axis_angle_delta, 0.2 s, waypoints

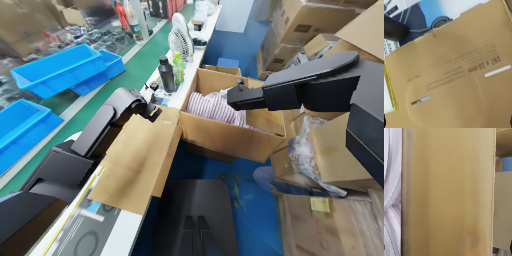R 649 -317 91, 21 -79 -58, -18 -61 77, 99. L 555 223 151, 55 -2 -84, -52 -79 -32, 99. Base. Camera 218 25 543, 50 0 -87, 0 -100 0

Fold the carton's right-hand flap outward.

right position: -0.5 -1.2 -0.9; rotation: -0.04 0.97 0.22 0.6
left position: 0.0 0.0 0.0; rotation: 0.18 0.94 0.30 0.1
base: 0.0 0.0 0.0
